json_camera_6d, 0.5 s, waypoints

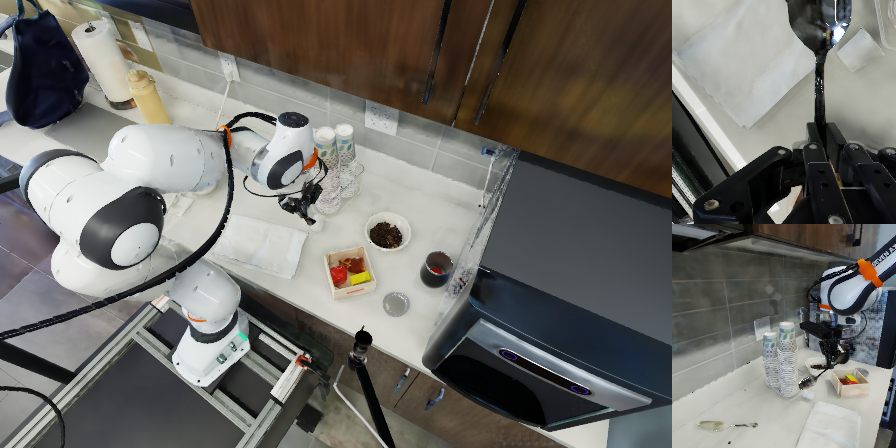R -98 -33 1128, -1 58 81, 85 -43 31, 12. Camera 1106, 0 -57 -82
{"arm": {"position": [-0.098, -0.033, 1.128], "rotation": [-0.528, -0.693, 0.491, 0.849, -0.426, 0.312], "gripper": 0.012}}

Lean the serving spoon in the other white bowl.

{"arm": {"position": [-0.254, -0.139, 1.225], "rotation": [-0.892, -0.373, 0.254, 0.451, -0.733, 0.509], "gripper": 0.000}}
